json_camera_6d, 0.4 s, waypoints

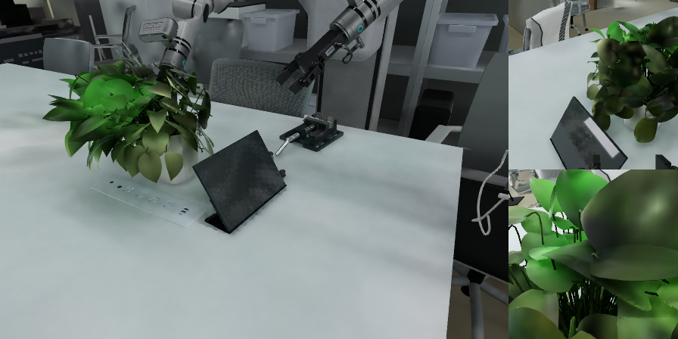R -245 -115 765, -27 94 -23, -88 -14 45, 4. L 74 -181 664, -73 68 10, -33 -48 81, 64. Camera 419, -2 -86 -51
{"right": {"position": [-0.245, -0.115, 0.765], "rotation": [-0.389, -0.325, -0.862, -0.881, -0.141, 0.451], "gripper": 0.004}, "left": {"position": [0.074, -0.181, 0.664], "rotation": [-0.601, -0.556, -0.574, -0.332, -0.480, 0.812], "gripper": 0.064}}

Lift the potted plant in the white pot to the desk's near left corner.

{"right": {"position": [-0.246, -0.114, 0.764], "rotation": [-0.389, -0.322, -0.863, -0.882, -0.141, 0.450], "gripper": 0.000}, "left": {"position": [0.074, -0.181, 0.664], "rotation": [-0.601, -0.557, -0.573, -0.330, -0.480, 0.813], "gripper": 0.064}}
